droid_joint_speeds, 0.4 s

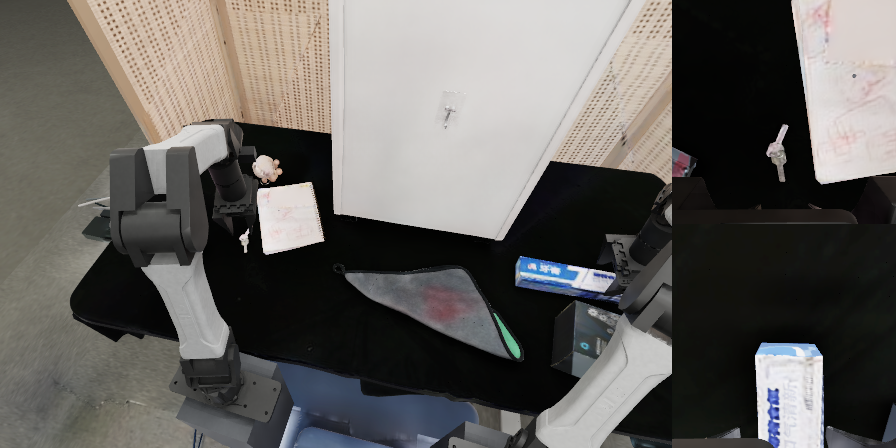R joints -24 129 108 -61 11 62, 415 -430 50, 5 -23 -97, -100 -6 -4, 74. L joints 18 105 78 -56 0 -1, 302 351 72, 10 4 -99, 34 -94 -1, 39. Camera -114 -3 725, 59 18 -78, 28 -96 -1

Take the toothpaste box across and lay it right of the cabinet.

[0.09, -0.54, -0.61, 0.22, -0.05, -0.07, 0.00, 0.00, 0.00, 0.00, 0.00, 0.00, 0.00, 0.45]
